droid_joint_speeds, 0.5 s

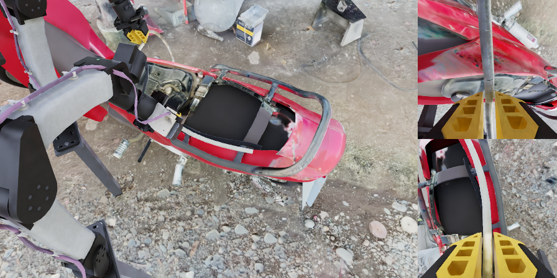R joints 50 96 73 -52 35 115, 298 -23 739, 58 -21 -79, -79 -40 -47, 11. L joints 32 108 87 -67 22 -29, 337 368 716, 23 -30 -93, 83 -44 35, 11. Camera 202 -413 1292, 24 48 -85, 90 -45 0

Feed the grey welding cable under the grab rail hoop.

[-0.08, 0.78, 1.08, -0.30, 0.10, 0.00, 1.00, 0.22, 0.10, 0.11, -0.01, 0.12, 0.00, 1.00]
